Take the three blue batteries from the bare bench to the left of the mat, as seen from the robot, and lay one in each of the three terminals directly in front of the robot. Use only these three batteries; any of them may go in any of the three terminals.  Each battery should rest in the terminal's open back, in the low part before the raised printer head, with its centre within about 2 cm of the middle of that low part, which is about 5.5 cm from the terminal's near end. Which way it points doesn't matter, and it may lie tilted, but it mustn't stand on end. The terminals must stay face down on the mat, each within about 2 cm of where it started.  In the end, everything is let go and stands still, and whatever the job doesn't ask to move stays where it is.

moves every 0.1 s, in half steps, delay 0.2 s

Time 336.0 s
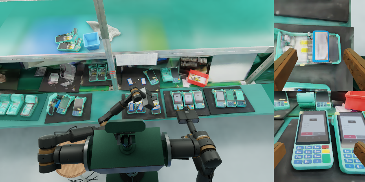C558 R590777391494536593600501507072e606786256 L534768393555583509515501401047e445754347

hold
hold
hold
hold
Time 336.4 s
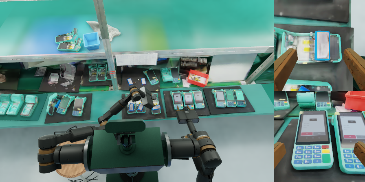C558 R590777391494536593600501507072e606786256 L533767394555583509515501401047e445754347

hold
hold
hold
hold
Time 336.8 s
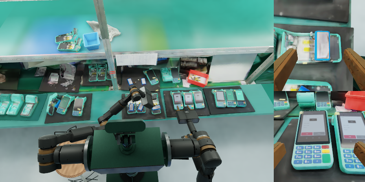C558 R590777391494536593600501507072e606786256 L533767394555583509515501401047e445754347

hold
hold
hold
hold
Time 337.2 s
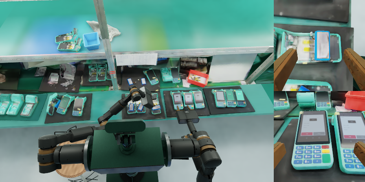C558 R590777391494536593600501507072e606786256 L533767394555583509515501401047e445754347

done
